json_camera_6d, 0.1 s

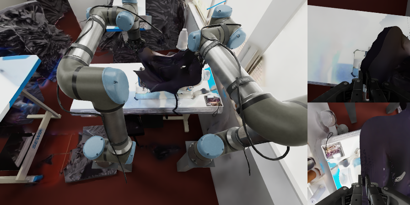R 302 -233 847, 1 52 86, -97 -19 13, 9. L -117 -344 925, 1 52 86, 99 -11 5, 10. Camera 928, -2 -52 -85
{"right": {"position": [0.302, -0.233, 0.847], "rotation": [-0.225, 0.836, -0.501, -0.974, -0.186, 0.127], "gripper": 0.009}, "left": {"position": [-0.117, -0.344, 0.925], "rotation": [-0.123, -0.850, 0.513, 0.992, -0.113, 0.051], "gripper": 0.010}}

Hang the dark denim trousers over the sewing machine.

{"right": {"position": [0.306, -0.224, 0.860], "rotation": [-0.224, 0.836, -0.501, -0.974, -0.185, 0.128], "gripper": 0.000}, "left": {"position": [-0.115, -0.335, 0.937], "rotation": [-0.122, -0.849, 0.515, 0.992, -0.112, 0.051], "gripper": 0.001}}
